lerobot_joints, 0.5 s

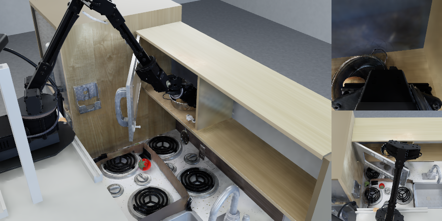R joints -15 32 27 -52 -29 47, 416 -59 272, 78 13 -61, 1 -98 -21, 7. Camera -126 -764 810, 45 71 -54, 85 -53 0
{"j1.pos": -14.8, "j2.pos": 31.8, "j3.pos": 26.9, "j4.pos": -51.7, "j5.pos": -28.8, "j6.pos": 47.0, "grip.pos": 13}

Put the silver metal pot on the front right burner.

{"j1.pos": -15.8, "j2.pos": 27.6, "j3.pos": 28.9, "j4.pos": -57.6, "j5.pos": -27.7, "j6.pos": 51.9, "grip.pos": 0}
